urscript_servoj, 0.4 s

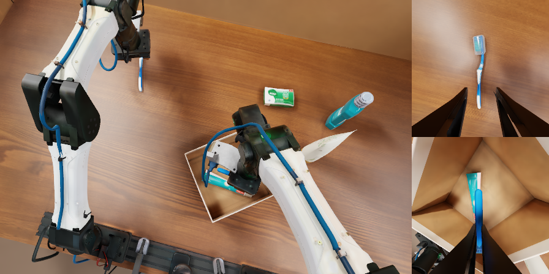R joints 30 99 71 -67 -6 -50, 243 -90 96, -13 7 -99, 97 -19 -14, 9. L joints 2 144 134 -70 -3 -14, 524 282 64, 15 5 -99, 32 -95 0, 48. Camera 145 -21 763, 26 6 -96, 25 -97 0
servoj([0.5265, 1.7264, 1.2467, -1.1616, -0.1118, -0.8749]) # right
rq_move(231) # right
servoj([0.0317, 2.5165, 2.3315, -1.2229, -0.0543, -0.2414]) # left
rq_move(128) # left

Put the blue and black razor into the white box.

servoj([0.5429, 1.8126, 1.1048, -0.9604, -0.1238, -0.8927]) # right
rq_move(255) # right
rq_move(124) # left
